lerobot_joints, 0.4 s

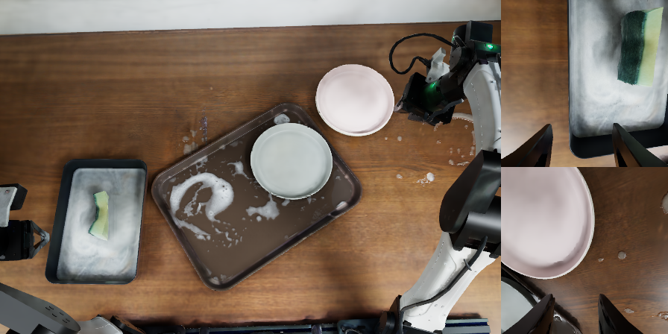R joints -15 121 106 -68 -16 10, 442 -319 117, 19 24 -95, -36 -88 -30, 34. L joints 54 89 65 -68 19 55, 195 425 116, 24 -22 -95, -1 -98 22, 46. Camera 32 21 894, 35 -1 -93, -3 -100 0
{"right_j1.pos": -15.5, "right_j2.pos": 121.4, "right_j3.pos": 106.4, "right_j4.pos": -67.8, "right_j5.pos": -16.4, "right_j6.pos": 10.2, "right_grip.pos": 36, "left_j1.pos": 53.8, "left_j2.pos": 89.3, "left_j3.pos": 65.1, "left_j4.pos": -67.5, "left_j5.pos": 18.8, "left_j6.pos": 54.7, "left_grip.pos": 49}

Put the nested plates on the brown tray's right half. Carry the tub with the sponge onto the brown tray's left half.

{"right_j1.pos": -18.0, "right_j2.pos": 127.9, "right_j3.pos": 114.3, "right_j4.pos": -67.9, "right_j5.pos": -17.5, "right_j6.pos": 9.8, "right_grip.pos": 37, "left_j1.pos": 53.9, "left_j2.pos": 91.5, "left_j3.pos": 62.6, "left_j4.pos": -61.6, "left_j5.pos": 18.1, "left_j6.pos": 56.3, "left_grip.pos": 48}
